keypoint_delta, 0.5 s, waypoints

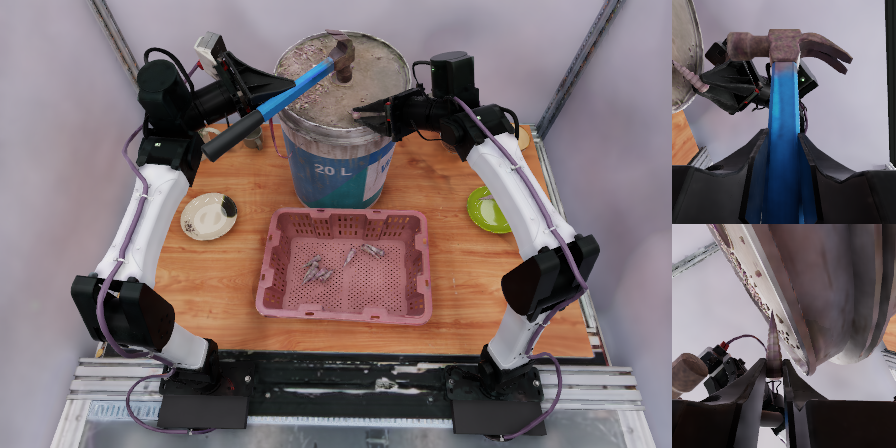R 38 580 589, -71 43 56, 11 85 -51, 14. L -90 478 547, 87 -10 48, 0 -98 -21, 25. Camera 968, -2 86 51, 100 2 0

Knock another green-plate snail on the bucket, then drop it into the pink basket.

R501502499507512499504488514 L516498517505523498505474487
